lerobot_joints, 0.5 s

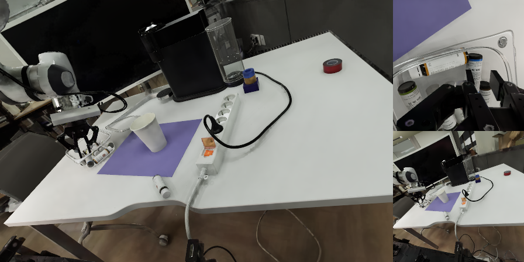R joints -12 45 35 -111 -10 137 -25, 495 261 54, -30 20 -93, -71 60 36, 28. Camera 48 -428 376, 75 39 -53, 20 -90 -38
{"j1.pos": -12.0, "j2.pos": 45.1, "j3.pos": 35.1, "j4.pos": -111.0, "j5.pos": -10.0, "j6.pos": 136.6, "j7.pos": -25.4, "grip.pos": 32}

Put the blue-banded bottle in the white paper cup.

{"j1.pos": -10.2, "j2.pos": 45.9, "j3.pos": 33.6, "j4.pos": -110.8, "j5.pos": -10.6, "j6.pos": 139.0, "j7.pos": -23.8, "grip.pos": 32}
